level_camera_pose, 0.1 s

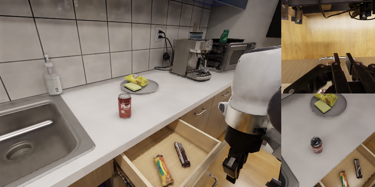R 270 370 252, 6 99 -9, -78 -1 -63, 17. Camera 545, 1 42 91, 100 -2 0
R567592313506599491422499437017

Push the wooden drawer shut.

R567606313505600494422500437017
